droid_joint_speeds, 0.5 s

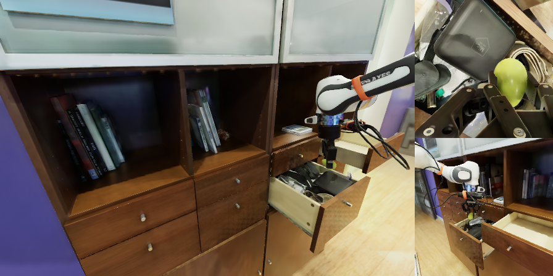R joints -6 -5 3 -122 -2 109 -48, 478 -34 -60, -17 -1 -99, -73 68 11, 37. Camera 55 626 309, 89 -29 -34, -33 -94 -6

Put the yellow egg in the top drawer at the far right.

[-0.20, 0.20, -0.22, 0.46, 0.04, -0.08, 0.08, 0.99]
